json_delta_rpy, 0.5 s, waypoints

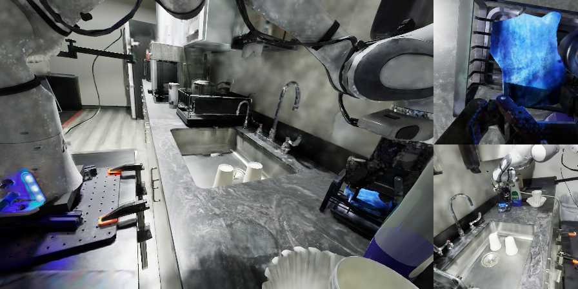R 664 -353 62, 5 3 -100, 42 -91 -1, 56. Camera 205 -476 299, 42 82 -39, 90 -41 11

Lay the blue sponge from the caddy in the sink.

{"arm": {"position": {"x": -23.9, "y": 43.9, "z": 100.0}, "rotation": {"roll": -12.5, "pitch": -4.1, "yaw": 7.7}, "grip": 0.17}}
